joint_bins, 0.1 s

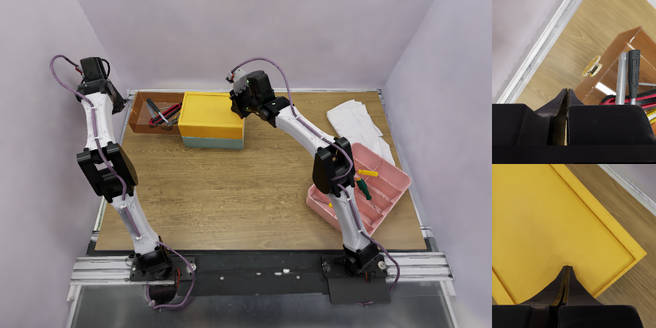R joints 33 136 125 -19 -13 -8, 531 80 164, 59 65 -48, 74 -67 0, 0. L joints 19 123 123 -48 -5 -17, 516 487 186, 60 29 -75, 57 -81 13, 0. Camera -165 43 961, 50 -1 -87, -1 -100 0

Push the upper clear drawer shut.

128 127 127 129 128 128 0 128 129 126 129 129 129 0
